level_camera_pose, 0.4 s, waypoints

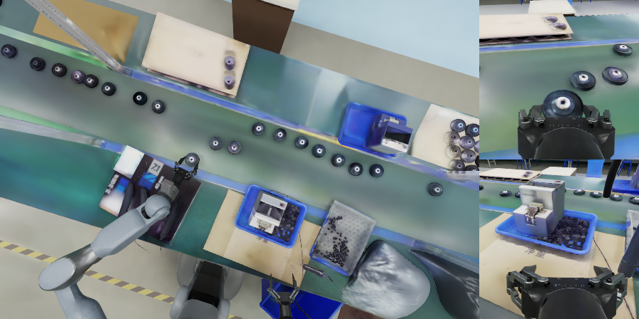R 208 985 -511, 2 58 81, 100 1 -4, 103. L -246 1009 46, 32 65 69, 91 1 -42, 73. Camera 1082, 0 100 5, 100 0 0
R552746122502558581600501496103 L439752261532565569591501458073

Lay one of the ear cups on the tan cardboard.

L449749233546565560580499440033
